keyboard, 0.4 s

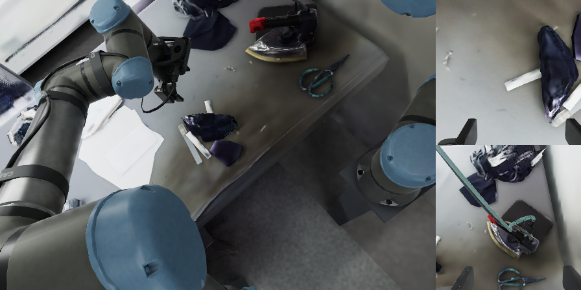R 89 436 520, -26 88 40, 83 -2 56, 88. L -256 717 437, 17 99 2, -18 5 -98, 87. Camera 864, -21 92 33, 98 22 0

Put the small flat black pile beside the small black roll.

L> d47 f12 s99 e17 j7
